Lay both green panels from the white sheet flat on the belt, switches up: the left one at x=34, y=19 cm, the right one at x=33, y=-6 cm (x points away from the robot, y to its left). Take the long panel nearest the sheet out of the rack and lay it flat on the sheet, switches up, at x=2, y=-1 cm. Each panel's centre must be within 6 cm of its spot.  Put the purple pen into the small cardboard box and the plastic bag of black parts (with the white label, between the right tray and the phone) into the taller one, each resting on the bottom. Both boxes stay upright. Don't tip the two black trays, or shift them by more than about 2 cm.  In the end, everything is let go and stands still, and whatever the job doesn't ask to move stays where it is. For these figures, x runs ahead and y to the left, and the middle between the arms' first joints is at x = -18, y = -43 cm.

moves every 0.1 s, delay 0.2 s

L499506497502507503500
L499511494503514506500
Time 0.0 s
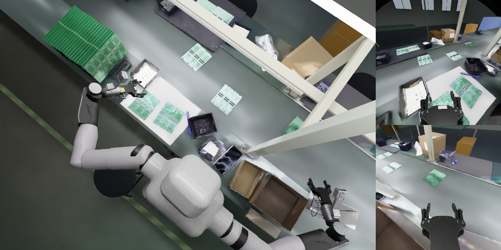C578 R675810239511559580599502485071e592771163 L443805366577557530537500407070e391751267

L499517493506521509489
L499521492510526510489e497479532
L496526493511527512479e499474536
L491531491510527515485
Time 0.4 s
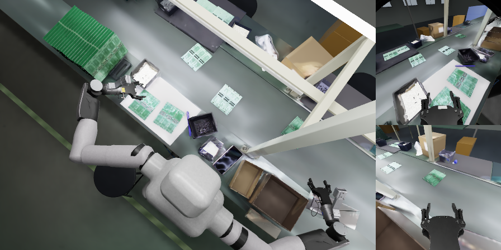C578 R675810239511559580599502485071e592771163 L443810363577562516512511401064e391749274

L486533491503527517478
L483532493498526520485e513473551
L484526495495524519488e517471551
L485523489492522519495
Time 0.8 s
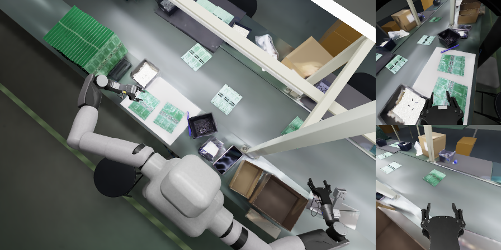C578 R675810239511559580599502485071e592771163 L439822359564577494470518406038e393740289

L488517492495516514500
L494512495498513508500
L496507496499506504500
L498502498
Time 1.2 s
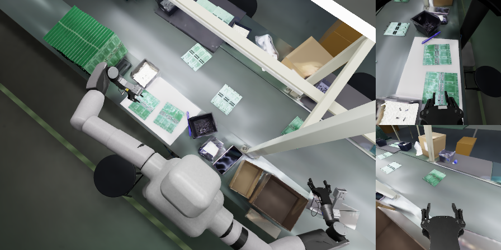C578 R675810239511559580599502485071e592771163 L434830357541587474443503418030e399732305

hold
hold
hold
hold
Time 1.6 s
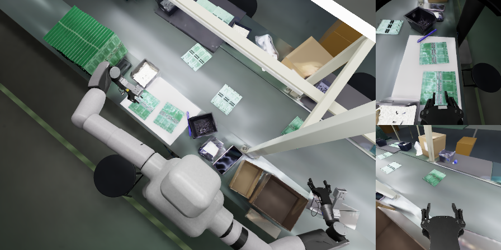C578 R675810239511559580599502485071e592771163 L433831356538588472440501420030e401731308

L504512497500501500500
L509523494500503500500
L508525490499504501500
L505522491499503502500
L503516493
L502511495
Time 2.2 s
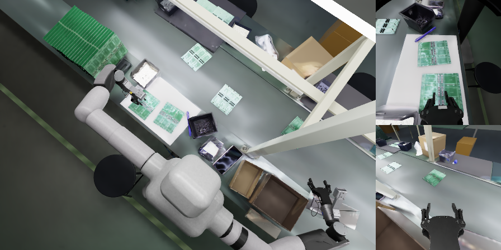C578 R675810239511559580599502485071e592771163 L436839355538588472438502422030e404729313

L501506497499501500470e510495511
L499503498499501500470e509495509
L499501501500501501482
L499501501500500501482
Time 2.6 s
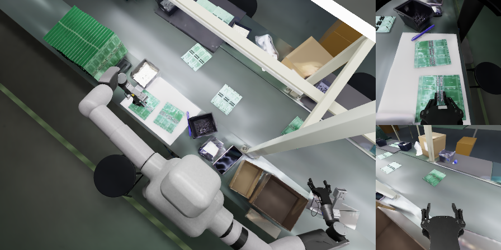C578 R675810239511559580599502485071e592771163 L438843353538588470437501423019e408728317

L499501501501500501482
hold
hold
hold
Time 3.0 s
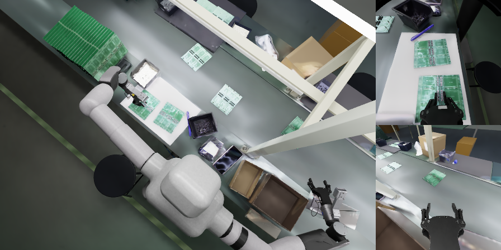C578 R675810239511559580599502485071e592771163 L438843353537588470436501423019e409727317

hold
L497498498
L495496496
L493490492
L492485490
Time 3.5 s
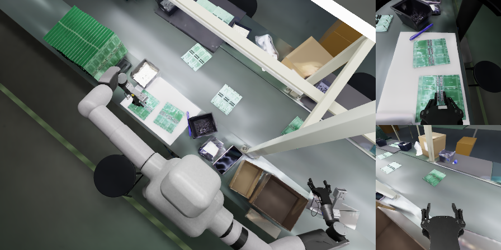C578 R675810239511559580599502485071e592771163 L436843352535589470436500423019e406729314

L495478490503492496490
L496472490505487497490
L506469500509478496490e477508440
L516469512512472496490e484501444
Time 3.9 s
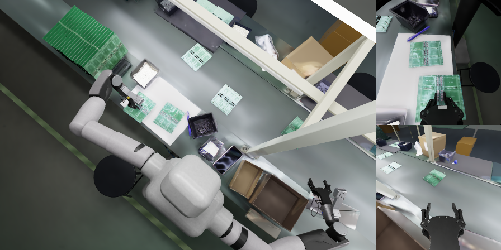C578 R675810239511559580599502485071e592771163 L431836346536589473440500420019e395737297

L521471519513471496490
L526473524513471495490
L530474530512473494490
L532476534512474494490
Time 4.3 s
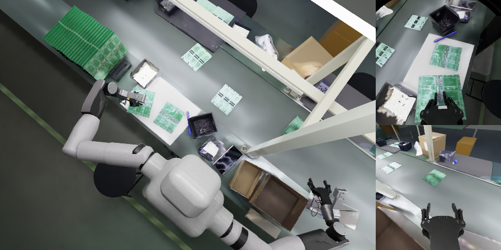C578 R675810239511559580599502485071e592771163 L438825353545589505478517404019e389741276

L534477539511475493490
L535479540510476491490
L535482545508477491490e511530516
L536484547506478491490
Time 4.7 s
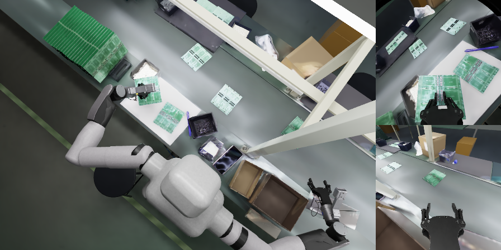C578 R675810239511559580599502485071e592771163 L450816368543582538519533408019e390748270

L537485552504480491490
L535487553502482491490
L529493555500484492490
L526497554497486493490
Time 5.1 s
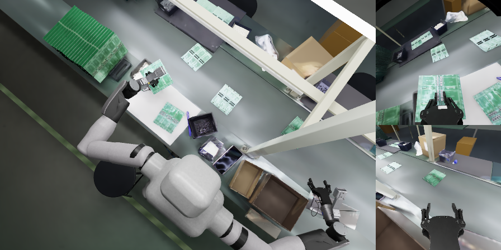C578 R675810239511559580599502485071e592771163 L463811388536574557552534422018e397759282

L520503554493488494490
L516506553492490495490
L507513550490493497490
L503519546487495497490
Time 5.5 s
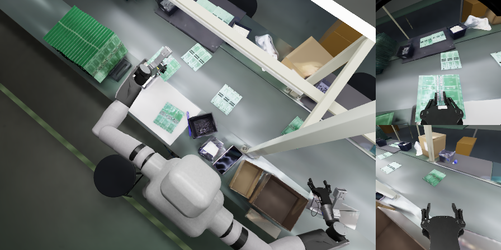C578 R675810239511559580599502485071e592771163 L472813409532576557569523432018e409764302

L494525540487497499490
L491529533488498499490
L488534523490498499490
L489535516492499499490
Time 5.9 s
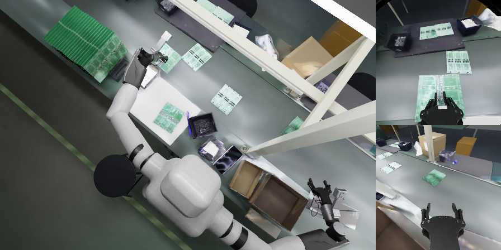C578 R675810239511559580599502485071e592771163 L471824425531585544573508432018e425762319

L492533508495498500490
L497529504498497500490
L500520501
L500513500
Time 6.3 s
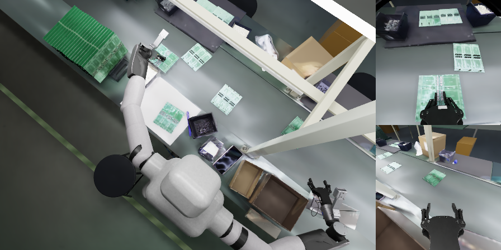C578 R675810239511559580599502485071e592771163 L467838430531588536574501433018e440759328

L499507501
L500506500
L500503501500500500515
L501500501500500499515
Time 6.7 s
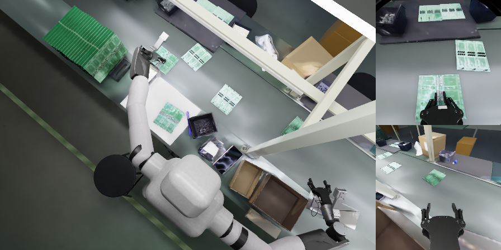C578 R675810239511559580599502485071e592771163 L467844430530588536575501434018e445759329

L501500500500500500512
hold
hold
hold
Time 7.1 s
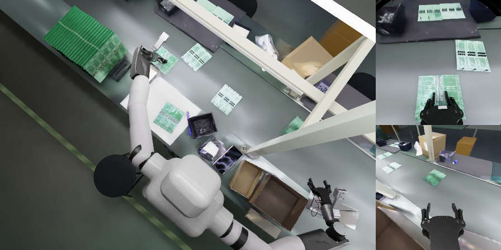C578 R675810239511559580599502485071e592771163 L467844430530588536575501434032e447759330

hold
L499489500
L499478500
L504468489501511501500
L510465475500522503500
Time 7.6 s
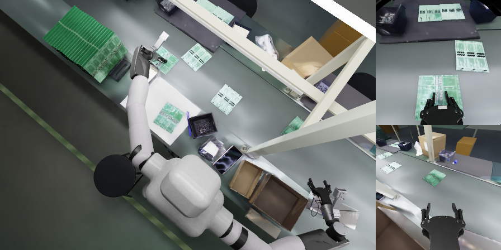C578 R675810239511559580599502485071e592771163 L467842430530589535575500434032e443759329

L510474462499528505500
L512484454499530506500
L510494448499531506500
L509497445499531506500
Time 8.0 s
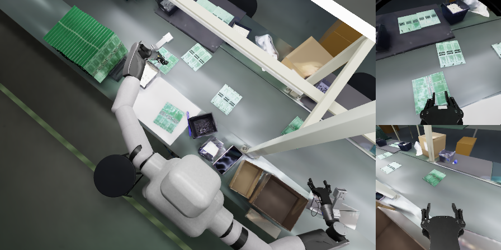C578 R675810239511559580599502485071e592771163 L472829418537590524551502414032e429756325

L505502442498529505500
L504503440497528504500
L500506438497526503500
L498507437498524502500
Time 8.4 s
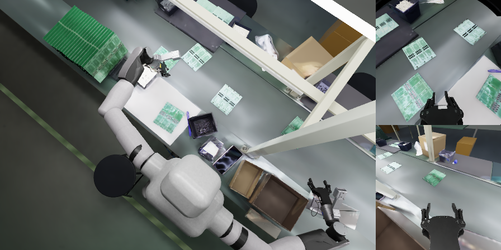C578 R675810239511559580599502485071e592771163 L476827396538592506510502400032e417750319

L494508435498522501500e475462488
L492508433498520499500
L486508432499518499500
L485508431499517500500
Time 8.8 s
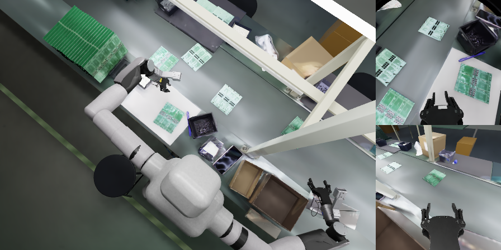C578 R675810239511559580599502485071e592771163 L477829371539592491476501403032e408738315

L486506436498517501500
L490503441498516500500
L494500457499512500500
L496500468499510501500
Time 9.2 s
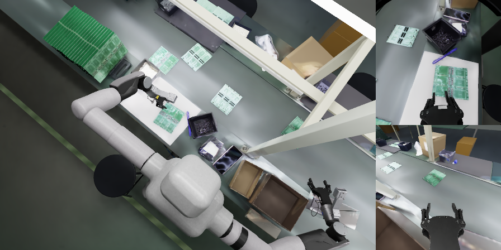C578 R675810239511559580599502485071e592771163 L473831345538591482453502412032e404720312

L499500484500506501500
L500500493e504494502
Le503495503
L499501498
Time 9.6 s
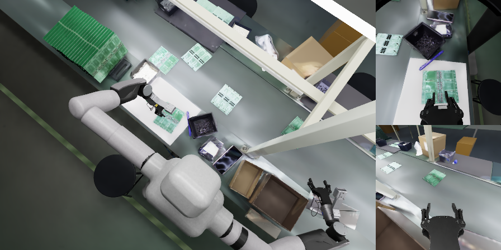C578 R675810239511559580599502485071e592771163 L472831335535591477444501417032e405714311

hold
hold
hold
hold
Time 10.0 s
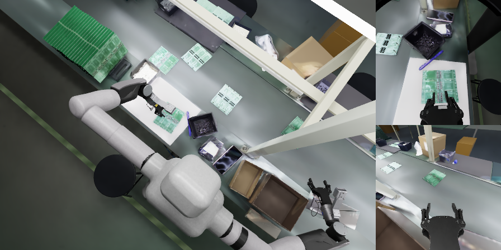C578 R675810239511559580599502485071e592771163 L471831335534591477443501418032e406714312

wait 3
L505512497
L509524494
L511526492
L510523494
L507516496
L505511497
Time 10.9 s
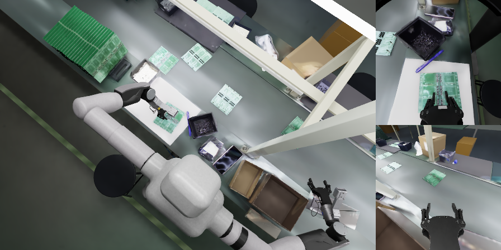C578 R675810239511559580599502485071e592771163 L475839333534591477443501418032e405722313

L502506500500500500468
L500503500499500500468
L499501501500499500481
L499500501500499500482
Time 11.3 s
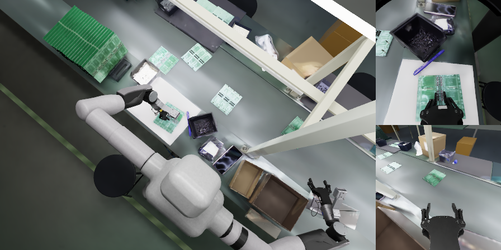C578 R675810239511559580599502485071e592771163 L476843331534591477443501418019e405728313

L499500501500500500482
L499500501500500500482
hold
hold
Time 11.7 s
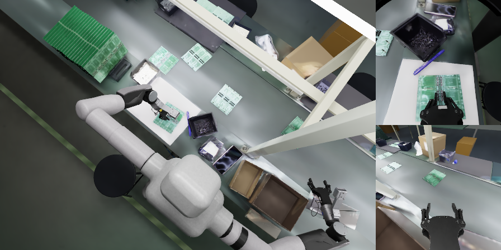C578 R675810239511559580599502485071e592771163 L476843331535591476443500418019e405728313

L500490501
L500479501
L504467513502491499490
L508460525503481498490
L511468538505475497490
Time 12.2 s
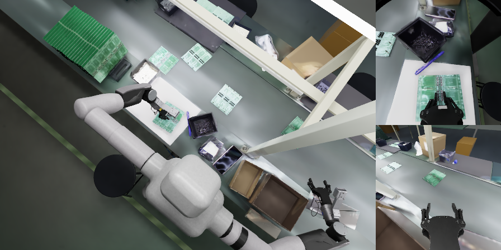C578 R675810239511559580599502485071e592771163 L477838332536591478446501416019e405723313

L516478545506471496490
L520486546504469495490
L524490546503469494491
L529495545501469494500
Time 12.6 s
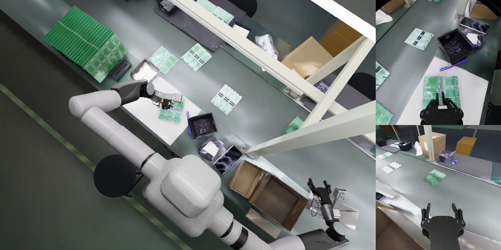C578 R675810239511559580599502485071e592771163 L483826349545589500484508402004e405714312

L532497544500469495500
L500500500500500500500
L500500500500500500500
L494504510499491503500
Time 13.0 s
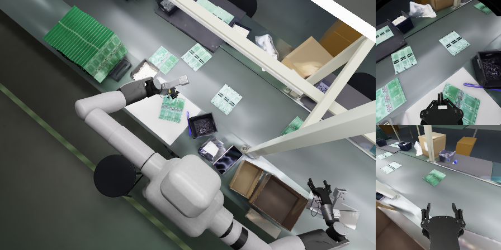C578 R675810239511559580599502485071e592771163 L492825365546586520523510403000e404726313

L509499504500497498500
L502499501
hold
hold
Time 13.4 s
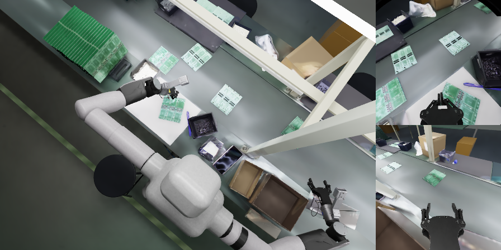C578 R675810239511559580599502485071e592771163 L491826366544587521526510404000e404725313

L502499500
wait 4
L494501492499505501514
L487503485498511501507
L476508477497518503515
L469512472497522505510
L470512473496521504520
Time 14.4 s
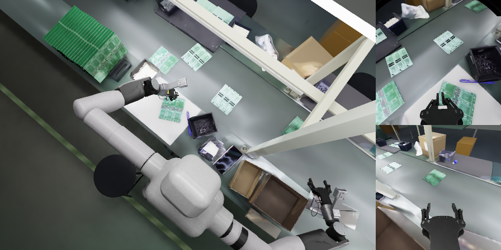C578 R675810239511559580599502485071e592771163 L489826361547587514514508401008e404722312

L474510474495519503514
L480507482496514503508
L485505487497510502500
L493502494499505501500
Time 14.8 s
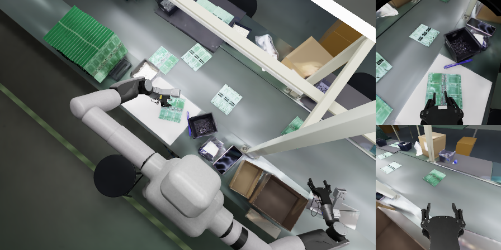C578 R675810239511559580599502485071e592771163 L478830350544590495483502401028e405716312

L496501498
hold
hold
hold
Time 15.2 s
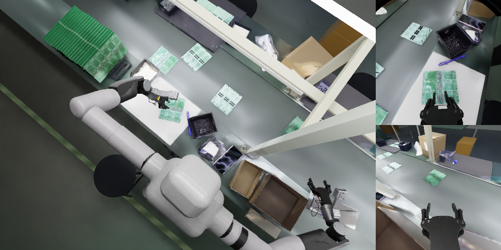C578 R675810239511559580599502485071e592771163 L476830348543590490477501403029e405716312

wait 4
L505513498
L510525497
L513528495
L512524496
L509517498
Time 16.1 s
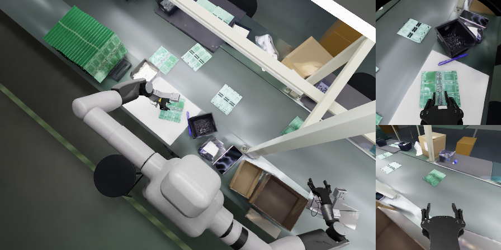C578 R675810239511559580599502485071e592771163 L477837347542590490476501403029e405722313

L506511499500501499500
L503505500500501500471
L502503500500500500471
L501502500500500500482
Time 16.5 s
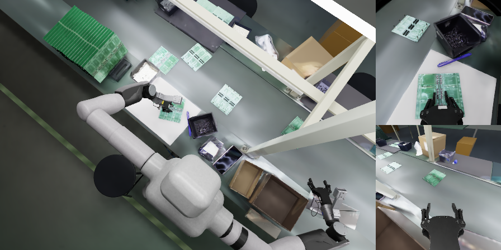C578 R675810239511559580599502485071e592771163 L480843346542590490476501403024e405730313

L501502500500500500482
L501501500500500500482
hold
hold
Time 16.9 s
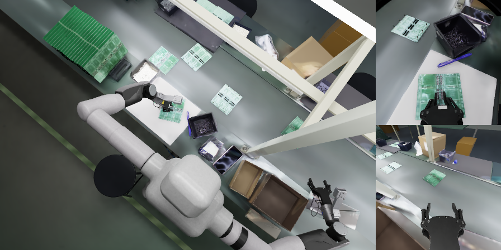C578 R675810239511559580599502485071e592771163 L480843346542590490475500403019e405730313

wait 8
L501492500
L501483500
L505472510502492500490
L511465519503484499490
L519472529504477499490
L525483537505472499490
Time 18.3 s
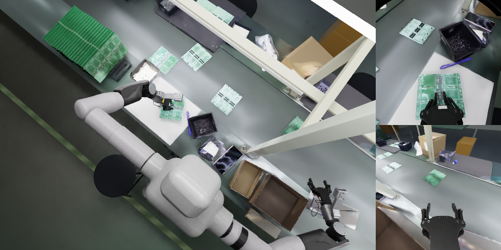C578 R675810239511559580599502485071e592771163 L482835348543590494485501401019e405726313

L532491537504472497490
L535494537502473496490
L537497539500473496490
L539499541499473496490
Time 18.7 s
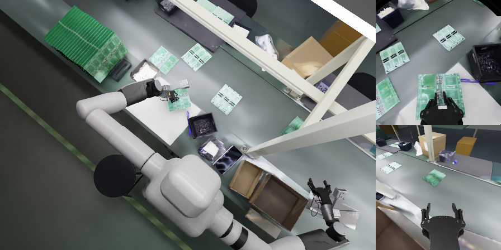C578 R675810239511559580599502485071e592771163 L491830363541590517526506404019e406731313

L541503540498474497490e541579504
L540506540496475497490e555571505
L535516530496479496490
L526523524498484498490
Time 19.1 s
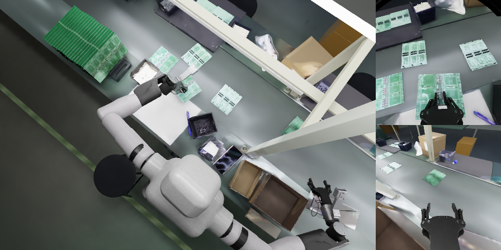C578 R675810239511559580599502485071e592771163 L504832380532590530561505421019e417758315

L514525510498492499490
L507521502e508499505
L501516501e500493506
L498511502
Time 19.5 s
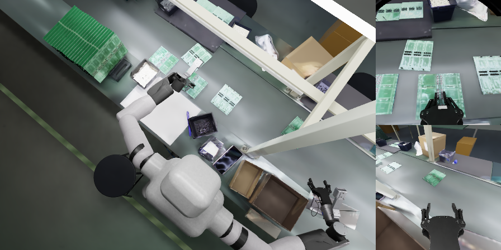C578 R675810239511559580599502485071e592771163 L512841387528590533575501434019e431772316

L500504502500500500515
L500500501500500500515
L500499501500499500512
hold
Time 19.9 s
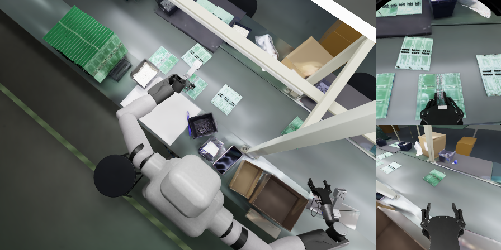C578 R675810239511559580599502485071e592771163 L512845387528590533575501434025e432770317

Le499496503
Le499496503
hold
hold
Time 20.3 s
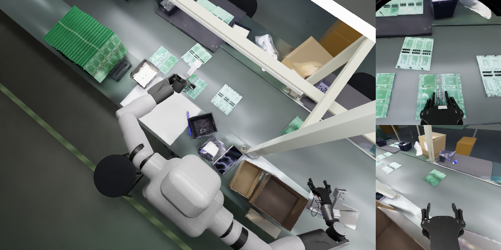C578 R675810239511559580599502485071e592771163 L512845387528590533575501434032e431770317

hold
hold
L500487500500502500500
L500474499501503500500
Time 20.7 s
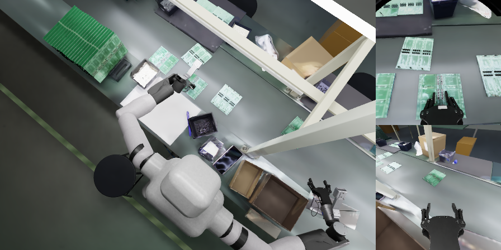C578 R675810239511559580599502485071e592771163 L512845387528590533575501434032e431769318

L498468494504514500500
L497471486506524500500
L490480480507528502500
L491487475507530502500
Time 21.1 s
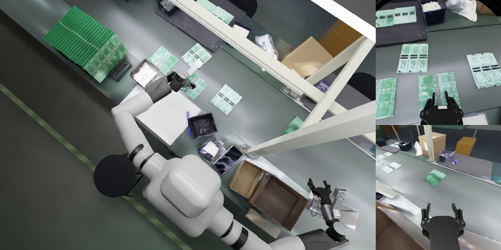C578 R675810239511559580599502485071e592771163 L512836384533589531565502424032e426763319

L490493472507531502500
L490495472507532502500
L490498473507533503500
L492499474507533504500
